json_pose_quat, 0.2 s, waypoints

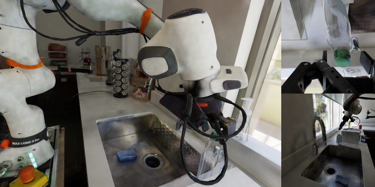R 536 -412 222, 46 -6 -88, 12 99 0, 61. Camera 169 -626 455, 44 84 -31, 89 -45 6
{"arm": {"position": [0.536, -0.412, 0.222], "rotation": [0.241, 0.059, 0.969, -0.014], "gripper": 0.061}}

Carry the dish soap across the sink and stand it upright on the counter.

{"arm": {"position": [0.536, -0.414, 0.222], "rotation": [0.241, 0.060, 0.969, -0.014], "gripper": 0.062}}
